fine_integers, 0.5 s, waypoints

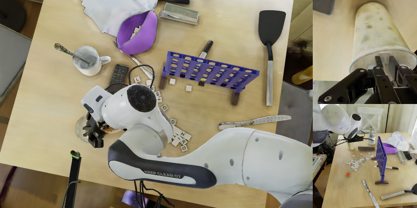R 283 457 101, -35 44 -83, -86 -50 9, 17. Camera 297 236 1051, 16 6 -99, 39 -92 1
28338,45677,10141,-24256,14384,8016,1690

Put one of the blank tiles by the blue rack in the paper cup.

28390,45726,10153,-24238,14400,8006,2813
